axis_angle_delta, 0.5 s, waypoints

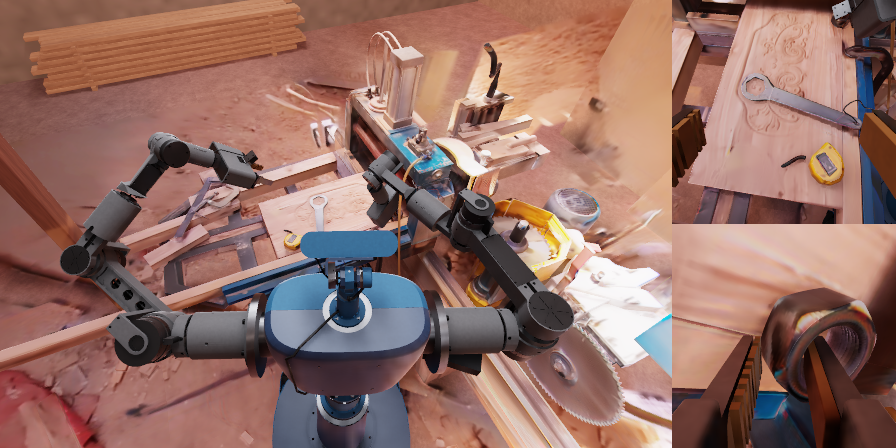R 537 -195 29, 30 -36 -88, 66 -59 47, 17. L 481 219 282, 36 -67 -65, -88 -48 0, 65. Camera -321 27 992, 65 -1 -76, -2 -100 0

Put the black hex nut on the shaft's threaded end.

right position: -2.0 7.5 0.7; rotation: 0.02 -0.02 1.00 18.2; gripper: 0.0
left position: -0.1 -0.2 0.0; rotation: 0.74 0.29 -0.61 0.4; gripper: 6.6
